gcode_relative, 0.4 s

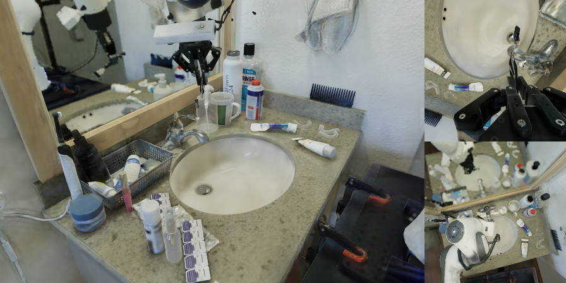R 616 6 250, -1 -23 -97, 88 46 -12, 13. Camera 112 573 503, 55 -66 -51, -77 -64 -1

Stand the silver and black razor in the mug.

G91 G1 X9.1 Y-55.3 Z7.2 A-6.7 B-5.5 C13.6 S0.0
